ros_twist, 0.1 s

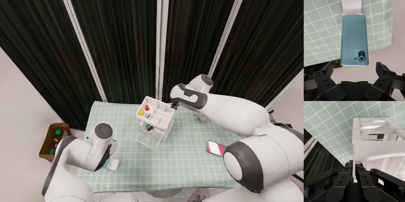R 561 -80 248, 21 37 -90, -88 48 -1, 5. L 290 381 219, 12 41 -91, -96 29 0, 85. Camera -45 71 1073, 62 -2 -79, -3 -100 0

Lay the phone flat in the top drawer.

right_twist: {linear: {x: 0.000, y: 0.000, z: 0.000}, angular: {x: 0.00, y: 0.00, z: 0.00}}
right_gripper: {position: 0.000}
left_twist: {linear: {x: 0.022, y: 0.051, z: -0.112}, angular: {x: 0.00, y: 0.00, z: 0.00}}
left_gripper: {position: 0.085}
